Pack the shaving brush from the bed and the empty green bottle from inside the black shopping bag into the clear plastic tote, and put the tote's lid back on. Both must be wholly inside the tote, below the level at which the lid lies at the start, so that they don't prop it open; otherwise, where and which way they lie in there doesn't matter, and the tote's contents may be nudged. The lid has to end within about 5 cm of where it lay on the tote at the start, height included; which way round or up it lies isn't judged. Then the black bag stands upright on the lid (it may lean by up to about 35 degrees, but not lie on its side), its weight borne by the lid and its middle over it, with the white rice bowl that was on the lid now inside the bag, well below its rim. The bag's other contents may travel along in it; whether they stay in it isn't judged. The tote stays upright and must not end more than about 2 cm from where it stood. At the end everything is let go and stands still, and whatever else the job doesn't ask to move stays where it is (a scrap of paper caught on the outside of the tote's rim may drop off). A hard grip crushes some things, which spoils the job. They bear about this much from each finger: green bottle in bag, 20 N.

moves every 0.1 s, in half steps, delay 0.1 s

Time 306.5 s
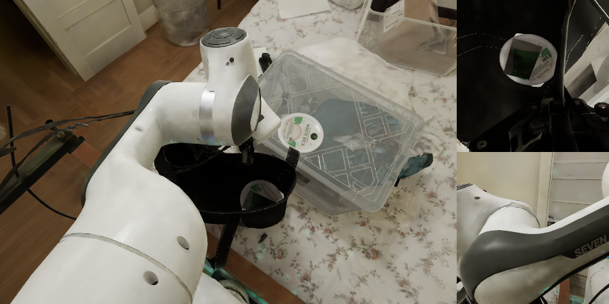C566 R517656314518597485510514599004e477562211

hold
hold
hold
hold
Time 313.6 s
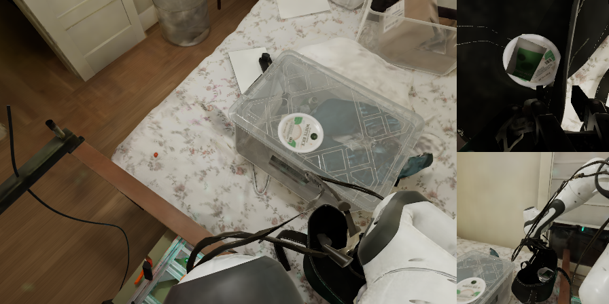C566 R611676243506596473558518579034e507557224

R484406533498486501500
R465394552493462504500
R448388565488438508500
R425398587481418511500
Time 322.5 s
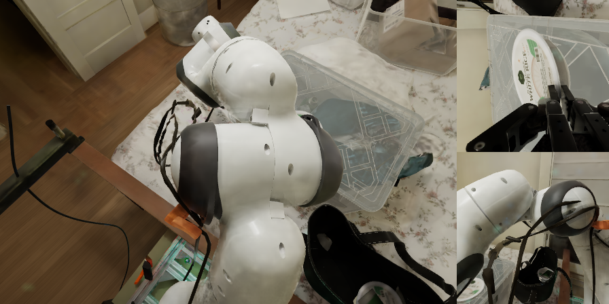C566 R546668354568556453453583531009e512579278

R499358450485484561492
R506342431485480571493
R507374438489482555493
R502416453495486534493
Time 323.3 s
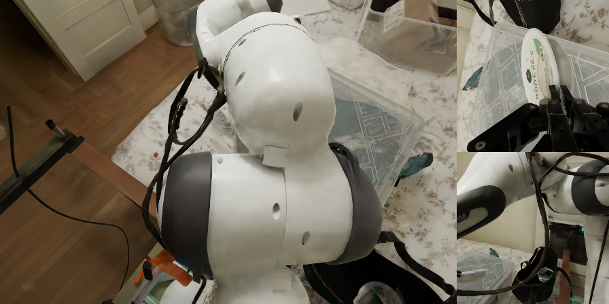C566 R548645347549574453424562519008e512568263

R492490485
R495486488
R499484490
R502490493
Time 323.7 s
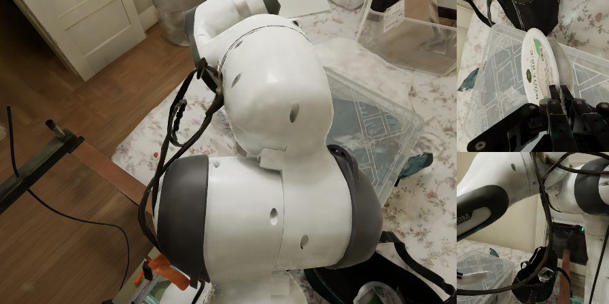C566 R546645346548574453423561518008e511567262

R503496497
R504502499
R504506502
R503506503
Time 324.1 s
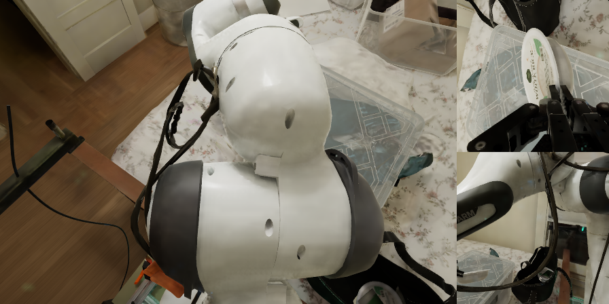C566 R547644345548574454423561518007e511566260

R500504503
R498502504
R498502504
R498502504
R498502504
R498502504
R508496479499496514493
R519490454500494524493
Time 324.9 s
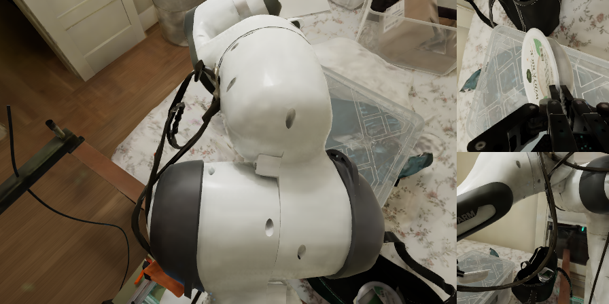C566 R547644344548575454423561518007e511566260

R529478411500490537493
R537464372500486543493
R530456343503484543493
R521456327504482541493
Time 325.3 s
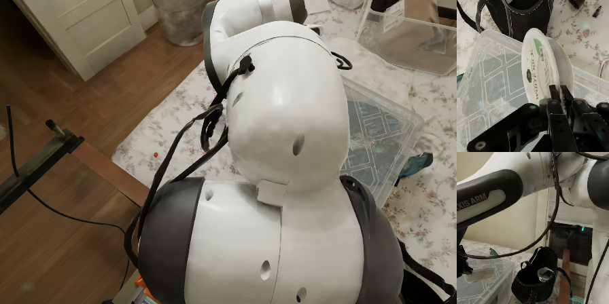C566 R550644338536581454413547514007e510563254

R510464321506482537493
R506472319508482536493
R509484322509482535493
R513492324511482533493
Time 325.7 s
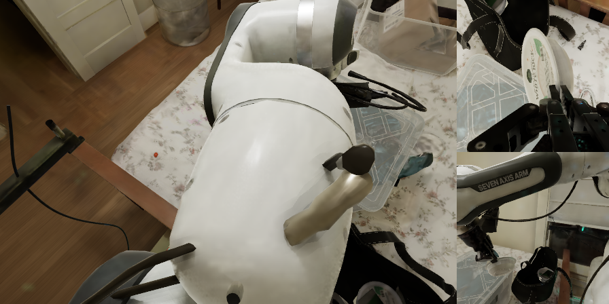C566 R554637312517589458403522507007e499558232

R525506332516482531493
R533516338519482528493
R543536348524484524493
R548552357527484522493
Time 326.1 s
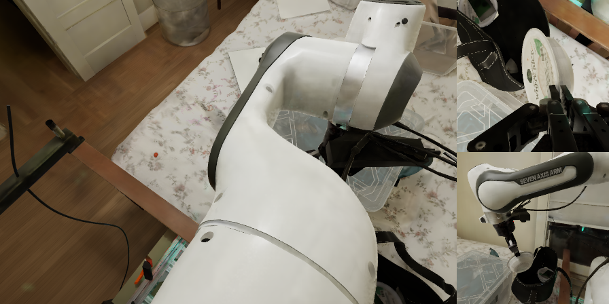C566 R559637288504593464400504499007e489558215

R545574373533488519493
R543588382536492517493
R535604395537496515493
R526612403542498514493
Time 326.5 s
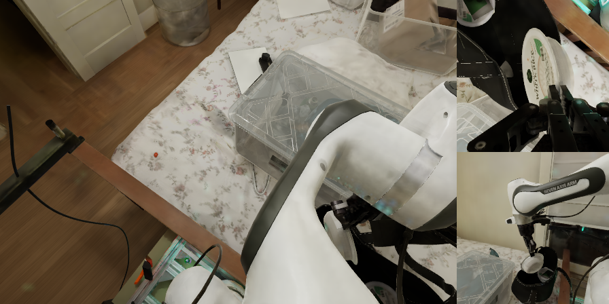C566 R568647269495598478400493493007e484561204

R520622413542502511493
R515626420542504508493
R513624436538508504493
R512622447534510502493
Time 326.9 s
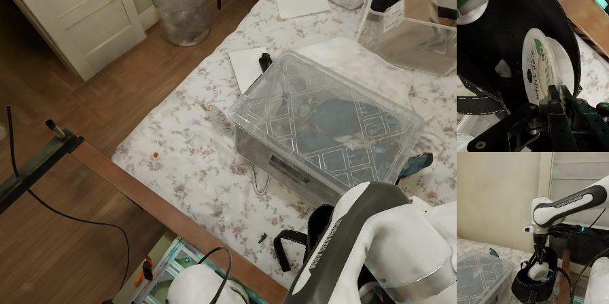C566 R573666255488599498401488493007e483563198

R514608467524514495493
R517600483516516488493
R523602501504520480493
R526608514495524473493
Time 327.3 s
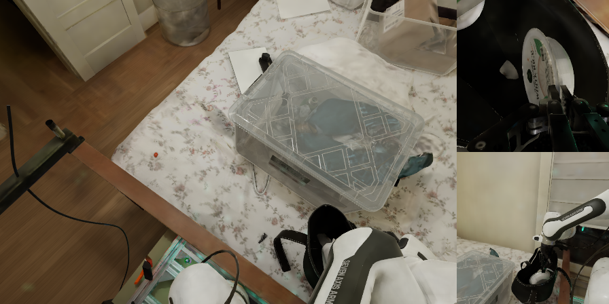C566 R575682250491599513400491498007e485563197

R522612516490524477493
R516614512486520481493
R508600503487512488493
R507586499488508492493
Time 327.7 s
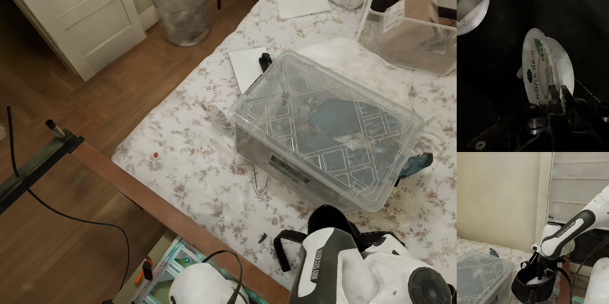C566 R578697254504599513400503508007e493560205

R506556498492504497493
R507532499493504498493
R507514502
R508502503
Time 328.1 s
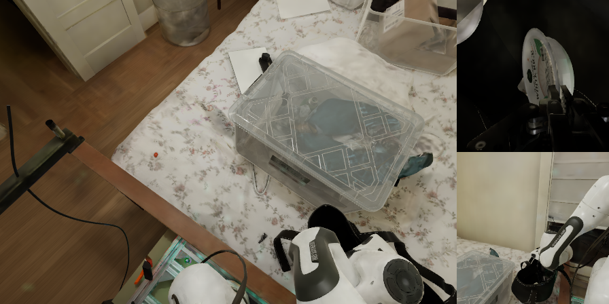C566 R578706253506599509401505509007e503558213

R508498503
R508496503
R507498505
R505498503
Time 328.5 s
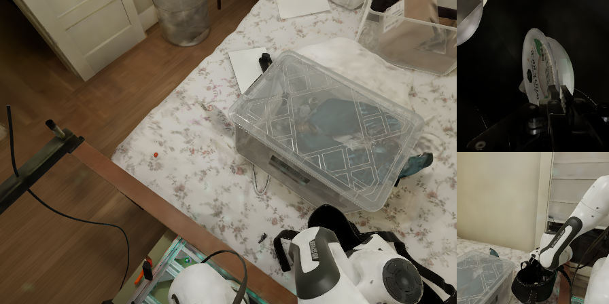C566 R579706253506599509401505511007e504558213

hold
hold
hold
hold
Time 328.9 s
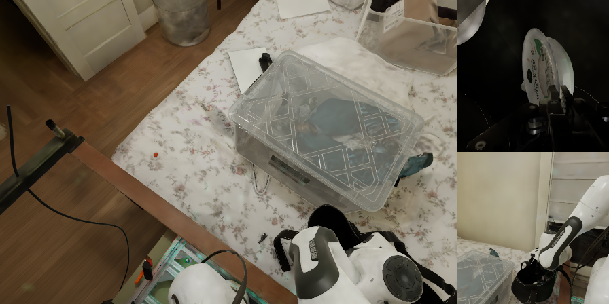C566 R579706254507599509401506511007e504558214

hold
hold
hold
hold
R499500498500500500537
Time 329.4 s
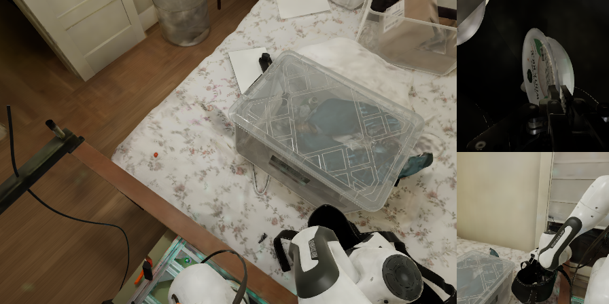C566 R579706254507599508401506511007e504558214

R499500498500500500537
R499500498500500500534
R497500497500500500525
R497502497500500500516
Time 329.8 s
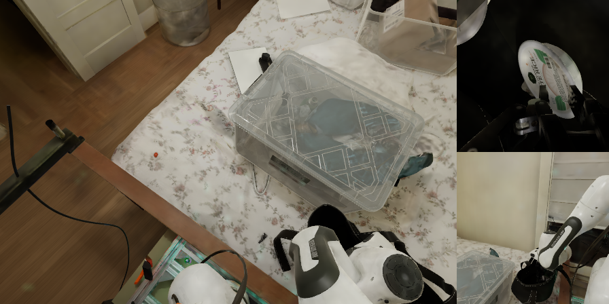C566 R580706254507599508401506511032e504558214

R497502497500500500507
R497502497
R497502497
R496502498
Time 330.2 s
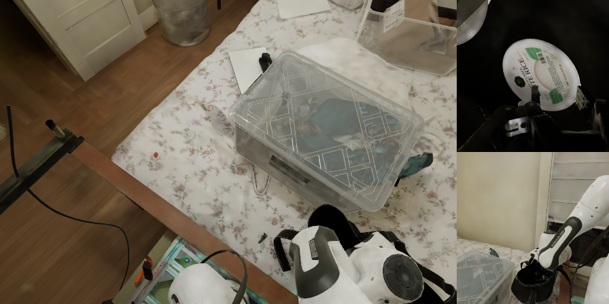C566 R580706254507599508401506511044e504558214

R496502498
R496502498
R494502500
R494502500
R499476496
R502452490498498501500
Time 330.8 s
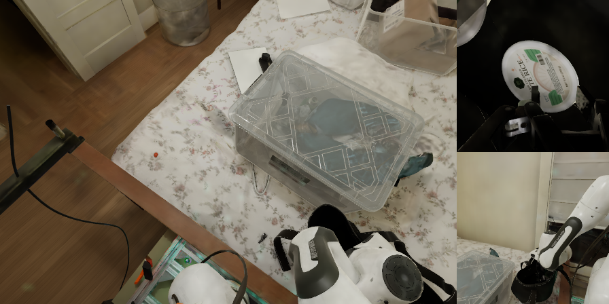C566 R579706253507599508401506511044e503558213

R504420483497496503500
R507394481497496503500
R513370475493490504500
R513356470490486504500
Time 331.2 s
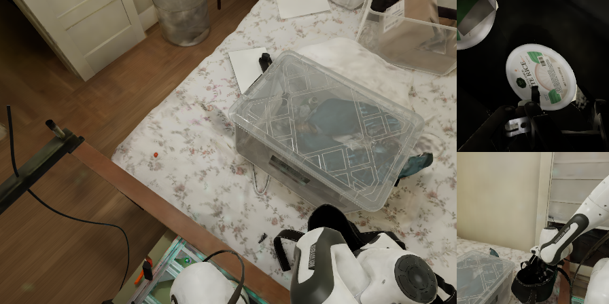C566 R580698251506600505400505508044e496559209

R519348464484474506500
R525346462481466506500
R545352466478446508500
R563362474476430513500
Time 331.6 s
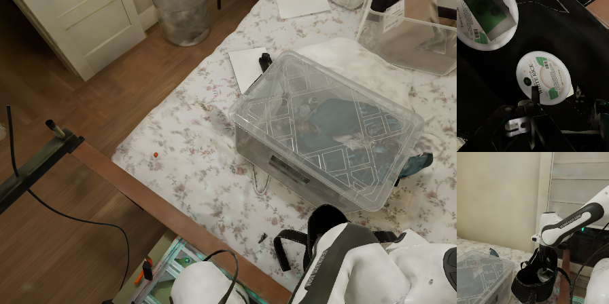C566 R584678245504600497400504497044e484562201

R580388491476414515500
R595414505477404520500
R601456518479398521500
R605490525479396524500
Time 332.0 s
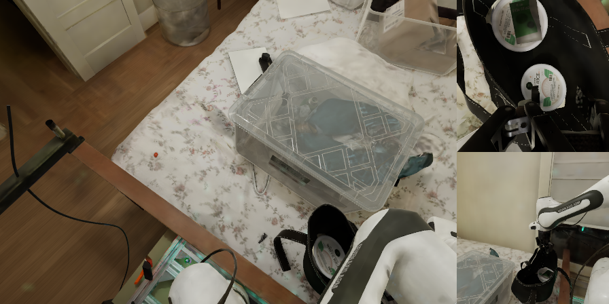C566 R594661243506599488409500458044e487562201

R593516527480408523500
R583526528482418521500
R559520522489444515500
R541510520494466508500
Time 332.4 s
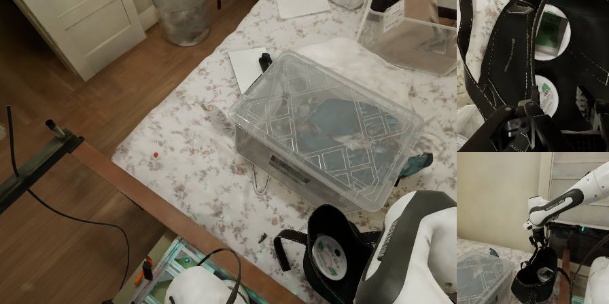C566 R604662245504598481433489427044e499559208

R526502514498482504500
R516496512501488504500
R512494511503490503500
R511494512503492503500
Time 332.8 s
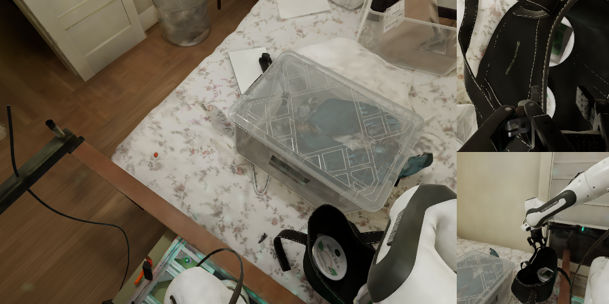C566 R608664245504597478442484420044e504558212

R508496512503494503500
R504498510
R501502507
R497502505
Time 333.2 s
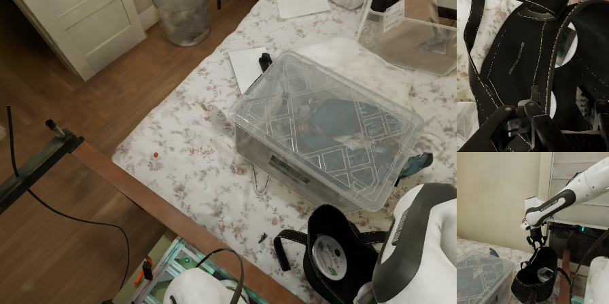C566 R610663246504598479445485418044e505558212

R495502504
R494500502
R496500501
R494498500
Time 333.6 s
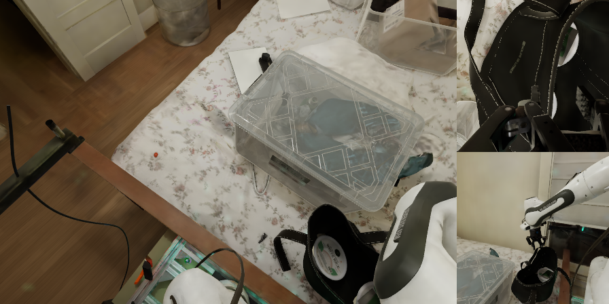C566 R610664247504598479445485418044e506558212

R496498498
R496498498
R496498498
R497498497
hold
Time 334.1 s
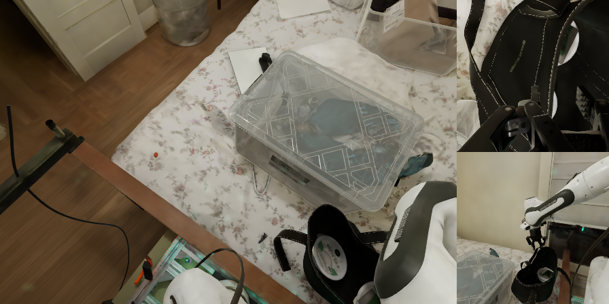C566 R610664247503598479445485418044e506558212

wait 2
R499518498
R497536497500502500500
R498558494
R499574496500504500500
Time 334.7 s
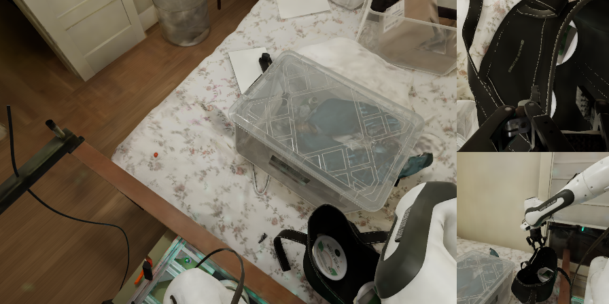C566 R610664247503598479445484418044e506558213

R502578499
R503574500
R504554502502504496500
R504536505503504495500
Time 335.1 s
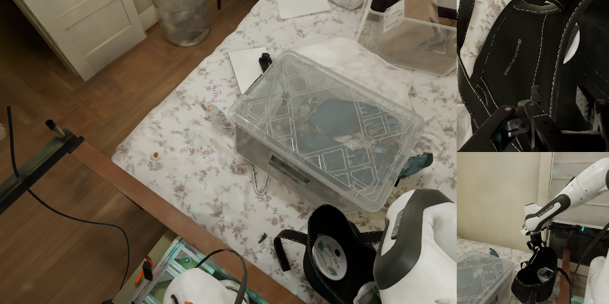C566 R609673245500598478444482419044e509558216

R504522505503504495500
R502514506503504495500
R502514506503504495500
R502514506503504495500
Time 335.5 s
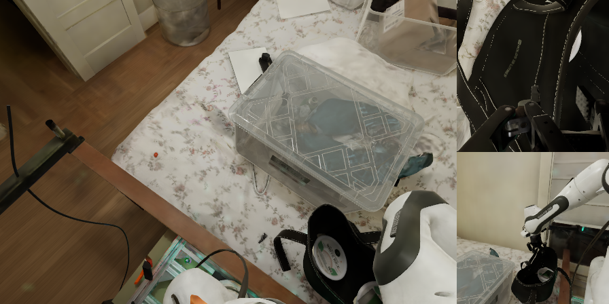C566 R609675245500598478444482419044e510558217

R501512504503502495500
R498510501
R500506500
hold
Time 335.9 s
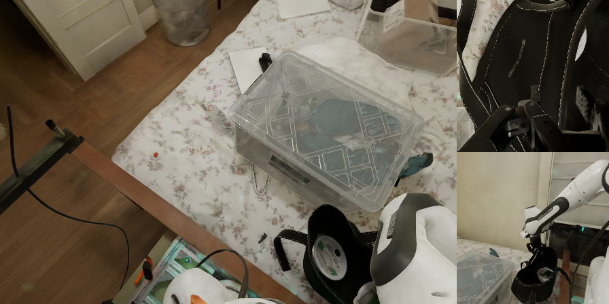C566 R609677246502598479443484419044e510558217

hold
R502496499
R500496497
R500496497
R500496497
R500496497
R500496497
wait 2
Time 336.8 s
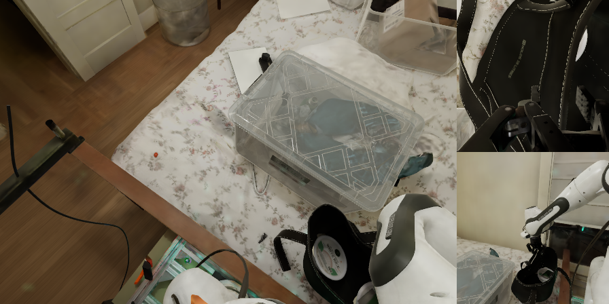C566 R609677246502598480443485419044e510558217

hold
hold
hold
hold
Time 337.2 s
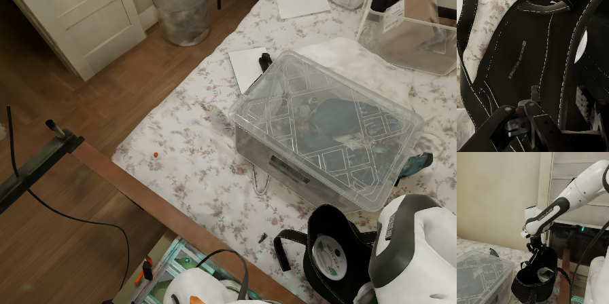C566 R610676246503598479443485419044e510558217

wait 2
R497502500498502501460
R497502500498502501460
R497500500498500501460
R498500501498500501469
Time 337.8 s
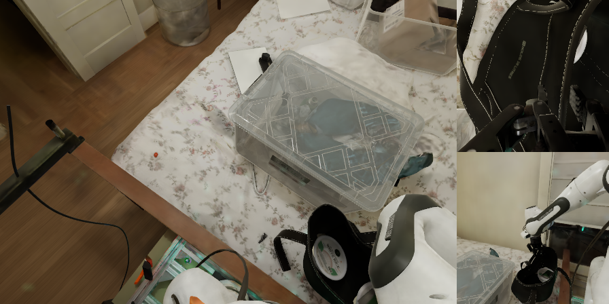C566 R610677246503598479443485420026e510558217

R500500500498500501479
R500500500498500501488
R499500498498500501494
R499500498498498501494
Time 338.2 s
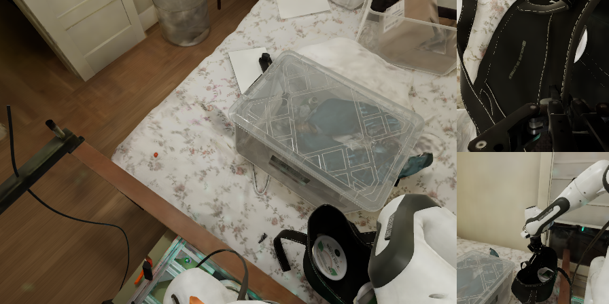C566 R609677246503598479442485420006e510558217

R499500498498498501494
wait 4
R497476497
R498452494498496501494
R492418488497488503494
R493386483498480501495
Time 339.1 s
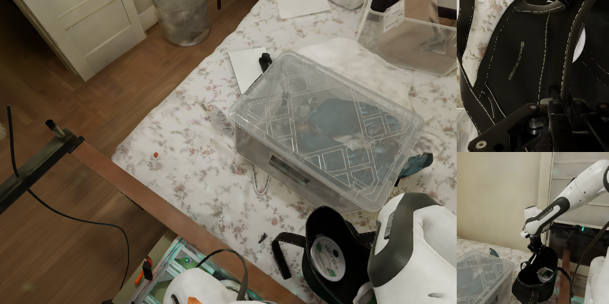C566 R609676246502598479442484420006e510558217

R496360480502474499495
R498346480506470495496
R501354483508472493496
R501368486508474493496
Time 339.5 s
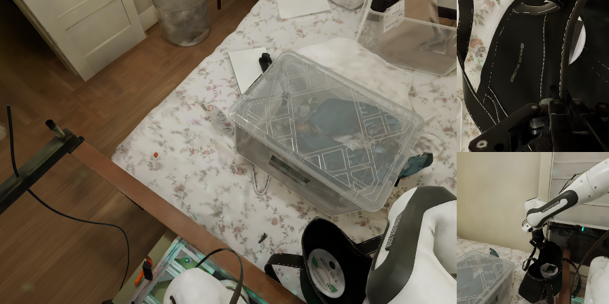C566 R605662243501597475454478414004e503558209

R503406492505482493496
R509436498505488493496
R514458504503494495496
R518470505503496495496
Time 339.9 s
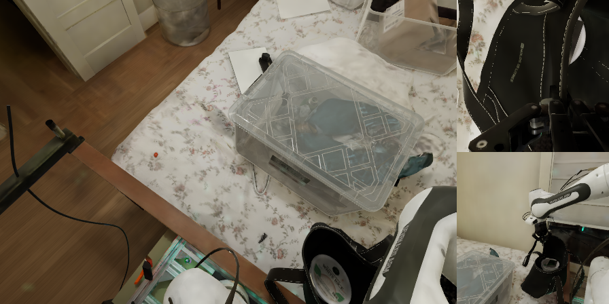C566 R603652240503597477461480410004e497560203

R519472507503496495496
R519472507503496495496
R519472507503498495496
R515476505
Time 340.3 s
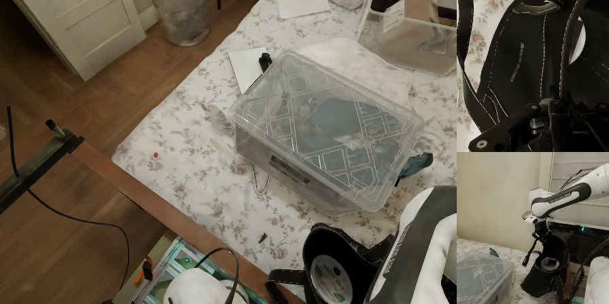C566 R604650240504597477462480410004e496560202

R510484505
R503494503
hold
R496504501
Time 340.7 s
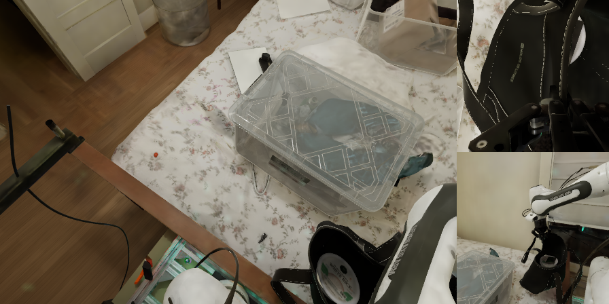C566 R606647241507597478462482409004e496560202

R496504501
R497504500
R497504500
R497504500
R497504500
R498504501
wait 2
R494476500
R490446498
R485404498
R480366499
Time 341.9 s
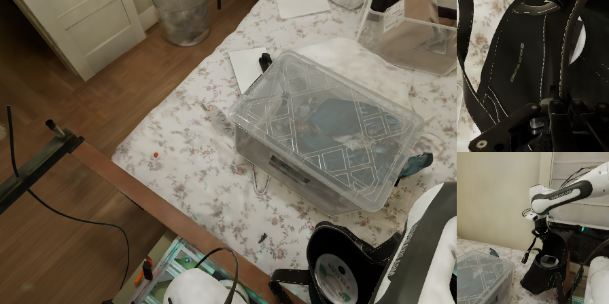C566 R604645241505597477462481410004e496560201

R480344502
R478338506
R476342518
R474346531
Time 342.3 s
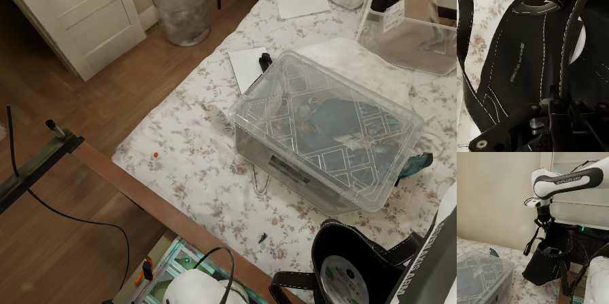C566 R601625239507597477460481410004e492562197

R470366566504496502496
R470380596
R470412630
R474436653
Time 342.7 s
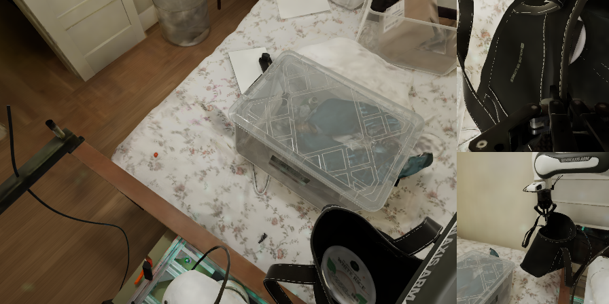C566 R595605245508597479462483409004e492562198

R479460667
R483472672498504504496
R486480672498506504496
R490482671498506504496
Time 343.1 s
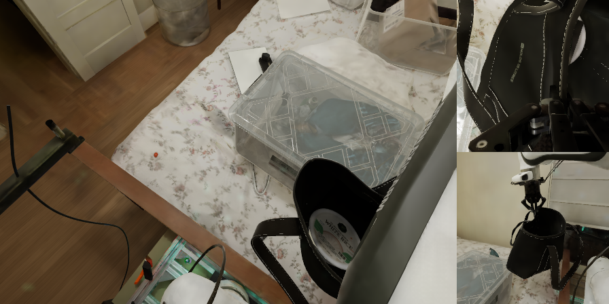C566 R588599265508598480464484408004e496560205

R493484671498506504496
R495488670500504503496
R499492671500504503496
R501496672500506503496
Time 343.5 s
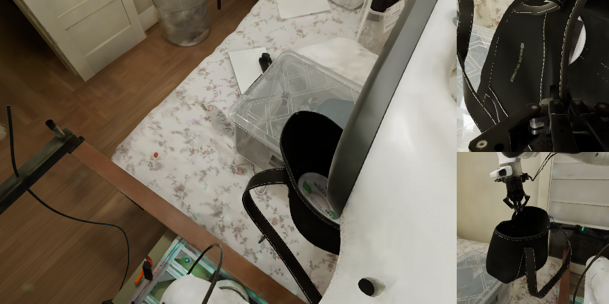C566 R585597287508597479464484408004e502557217

R503500670498506504496
R506502670500506506496
R507506672500506506496
R508508673501506504496
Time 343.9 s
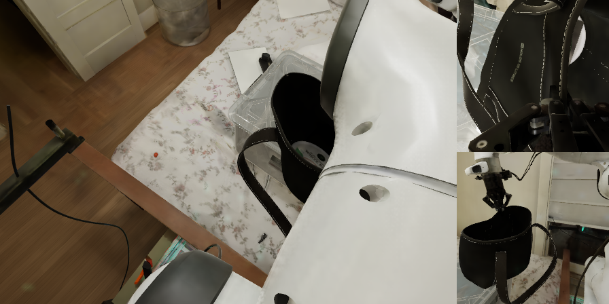C566 R583597309508597479464483408004e509558232

R507508675500506503496
R508510676500504503496
R507514669501504504496
R509520662501504504496
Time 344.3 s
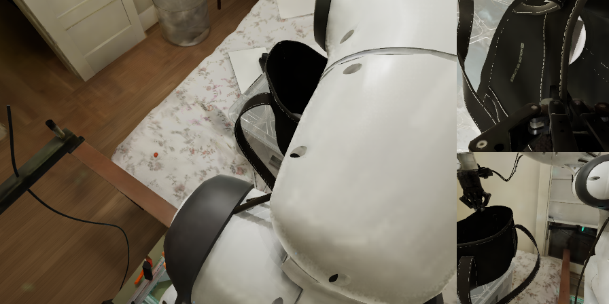C566 R581597330509597479463483408004e515563249

R513542627501506504496
R515562593501506504496
R517566559503506503496
R516562536504504505496
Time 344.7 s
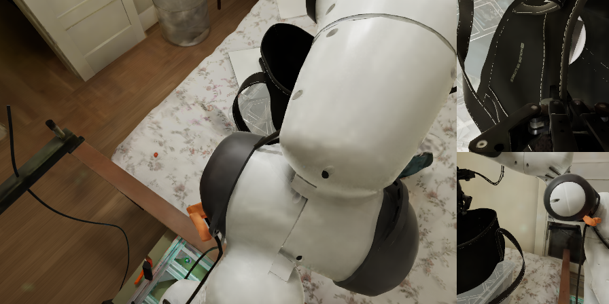C566 R580602346508597477463481409004e521571265

R514552528505504503496
R511548522508504503496
R509550516508504503496
R508552515507504505496
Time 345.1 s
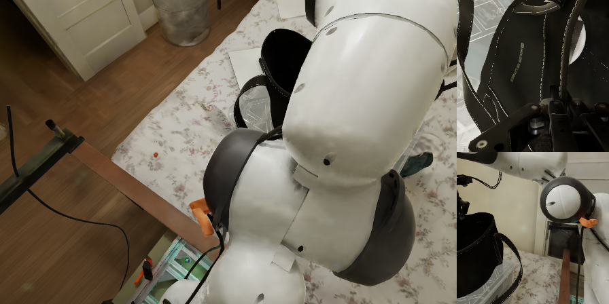C566 R581607348508597476463481409004e522572266

R504542510507504505496
R502532506507504505496
R501526507507504505496
R501526507505504503496
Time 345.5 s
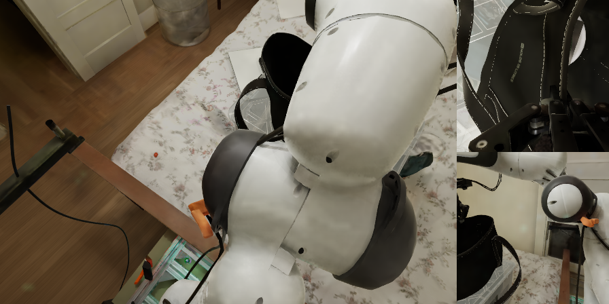C566 R582610349508597476463481409004e521571266

R502526509505504503496
R502524509505504503496
R501524510505504503496
R499522511504504505496
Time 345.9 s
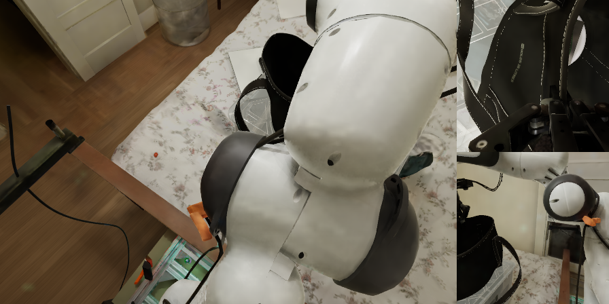C566 R583611348508597477462482409004e521571265

R495520512
R493516514
R491514514
R491512511
